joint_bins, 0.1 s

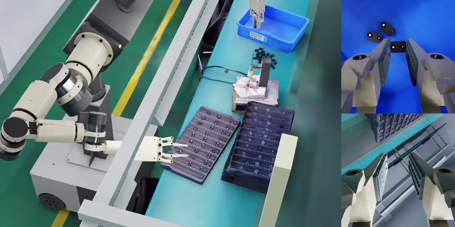R joints 70 1 122 120 133 2 -15, 592 -468 289, 81 49 -32, -22 77 60, 24. L joints -51 43 41 -69 -108 64 -59, 650 617 39, 10 4 -99, 70 -72 4, 17. Base. Head 0 60. Camera 925 -1649 1761, -21 66 -72, 95 30 0

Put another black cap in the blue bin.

128 128 128 128 128 128 128 82 129 129 127 132 126 130 143 100 128 128 128 128 128
